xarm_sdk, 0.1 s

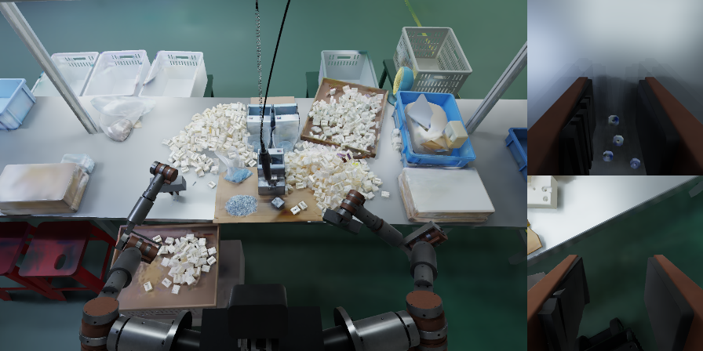R 453 -330 80, 31 -17 -94, -48 -88 0, 31. L 680 431 11, 20 1 -98, 6 -100 0, 20. Camera -118 -21 1311, 56 1 -83, -1 -100 -2
right.set_servo_cartesian([453.2, -330.1, 79.8, 179.8, -20.5, -28.7])
right.set_gripper_position(361)
left.set_servo_cartesian([680.1, 430.6, 11.4, 179.8, -11.4, 3.7])
left.set_gripper_position(242)

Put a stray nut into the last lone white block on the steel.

right.set_servo_cartesian([453.1, -329.9, 79.7, 179.8, -20.5, -28.6])
right.set_gripper_position(354)
left.set_servo_cartesian([679.0, 431.5, 6.3, 179.7, -11.4, 3.7])
left.set_gripper_position(221)
